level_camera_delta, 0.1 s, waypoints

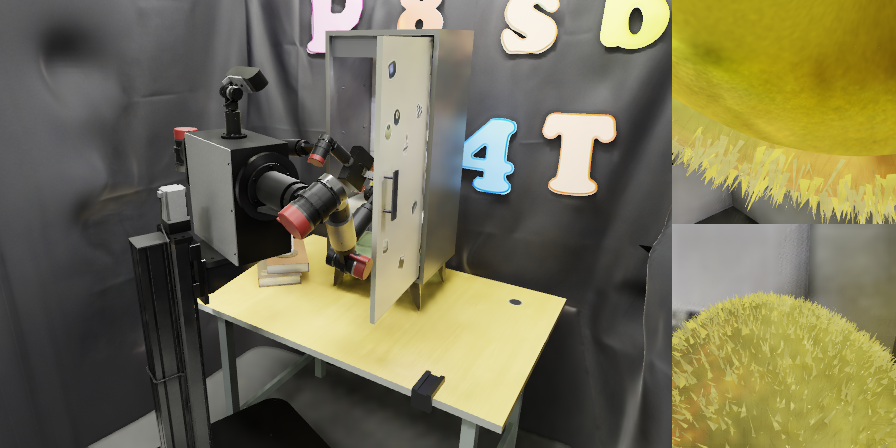R 274 505 1707, 57 23 79, -13 97 -18, 70. L 141 501 1795, 60 66 46, -41 74 -53, 70. Camera 902, 0 34 94, 100 0 0

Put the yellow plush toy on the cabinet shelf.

R498500502500501500500 L502500500499500499500
